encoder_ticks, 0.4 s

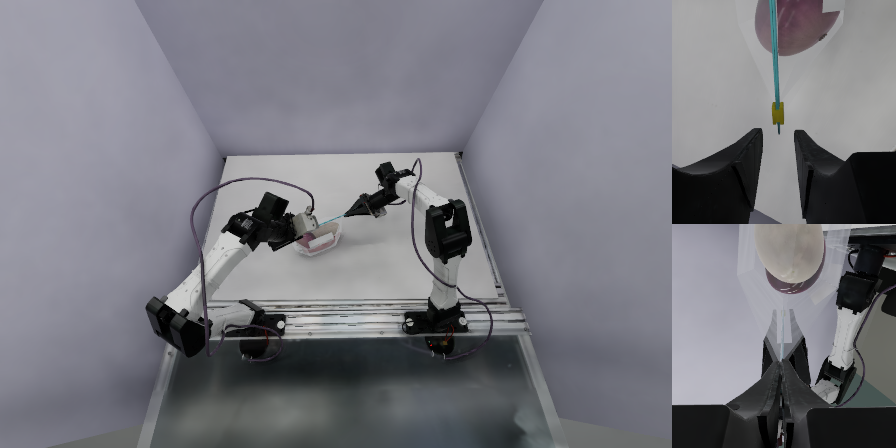R joints 19 118 93 -56 -58 83, 333 -19 173, -21 83 -52, -89 -38 -25, 2. L joints -30 68 67 -61 1 41, 237 195 192, 39 -26 -88, -88 -37 -29, 24. Camera -152 13 951, 50 1 -87, -1 -100 -2
2261,3388,3110,1408,1384,2992,2,1708,2822,2811,1356,2061,2509,24

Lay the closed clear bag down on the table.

2261,3388,3109,1408,1384,2990,0,1663,2878,2847,1370,2041,2468,24
